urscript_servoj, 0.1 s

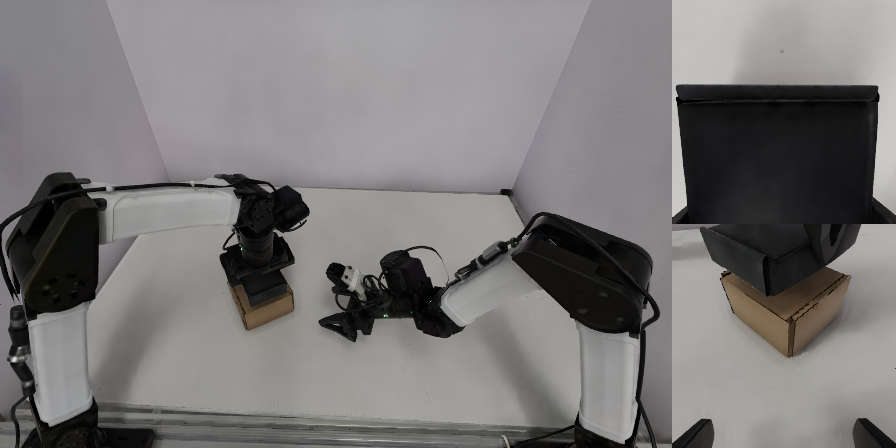R joints 50 114 48 38 -22 -11, 266 12 65, 24 86 -44, 96 -27 0, 80. L joints -44 111 89 -62 -17 -73, 315 168 107, 27 16 -95, 50 -87 0, 81. Camera -172 1 675, 75 1 -66, 2 -100 1
servoj([0.8705, 1.9946, 0.8405, 0.6632, -0.3806, -0.1957]) # right
rq_move(27) # right
servoj([-0.7652, 1.9440, 1.5495, -1.0872, -0.2992, -1.2817]) # left
rq_move(23) # left

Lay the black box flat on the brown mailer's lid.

servoj([-0.7751, 1.9680, 1.5234, -1.0592, -0.2963, -1.2950]) # left
rq_move(28) # left
